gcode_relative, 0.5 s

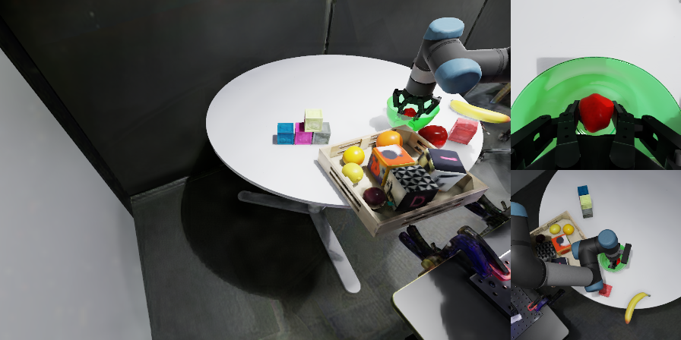R 590 -198 36, 11 -17 -98, -84 -54 0, 39. Camera 126 542 548, 66 -23 -71, -41 -91 -8

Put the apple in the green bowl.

G91 G1 X-0.2 Y-0.1 Z29.6 A-0.1 B-0.1 C0.0 S53.9
